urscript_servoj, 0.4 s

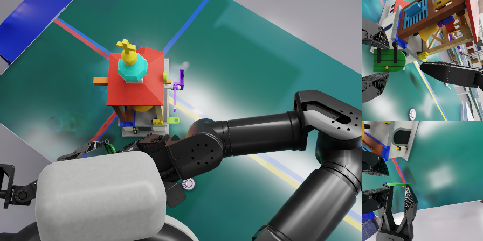R joints -87 -41 106 -137 52 -15 50, 266 62 171, 19 53 -83, -62 72 31, 21. L joints 94 108 23 -122 21 -25 33, 272 113 109, 56 -76 -34, -83 -48 -30, 43. Camera 78 -111 1114, 29 2 -96, 6 -100 0
servoj([-1.5159, -0.7154, 1.8526, -2.3889, 0.9112, -0.2589, 0.8768]) # right
rq_move(197) # right
servoj([1.6326, 1.8869, 0.4012, -2.1286, 0.3744, -0.4450, 0.5812]) # left
rq_move(135) # left

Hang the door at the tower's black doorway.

rq_move(200) # right
servoj([1.7195, 1.9557, 0.4522, -2.1161, 0.4351, -0.4852, 0.6792]) # left
rq_move(255) # left
